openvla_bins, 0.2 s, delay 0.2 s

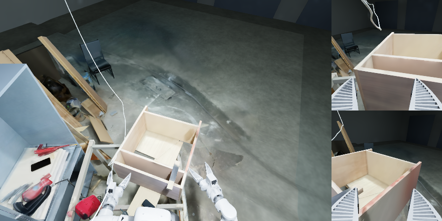R 209 368 1118, -29 -43 86, 95 -23 21, 107. L -303 426 1149, 5 -44 90, 100 9 0, 119. Camera 1438, 3 -67 -74

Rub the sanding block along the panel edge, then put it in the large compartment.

115 130 131 126 138 140 215 128 128 128 128 128 128 252
